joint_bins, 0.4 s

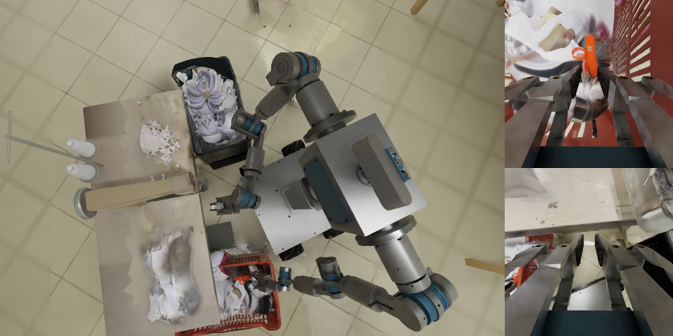R joints 130 -92 -144 -76 -3 92 71, 474 -142 50, 54 -21 -82, -36 -93 0, 20. L joints -105 -100 96 -17 31 6 -19, 486 299 -253, 45 -13 -88, -30 -95 -1, 29. Torso joints 83. Base. Camera 306 -40 1394, -7 -14 -99, -90 43 0

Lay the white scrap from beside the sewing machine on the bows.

121 133 133 101 125 145 120 0 129 128 130 124 124 130 130 0 111 128 128 128
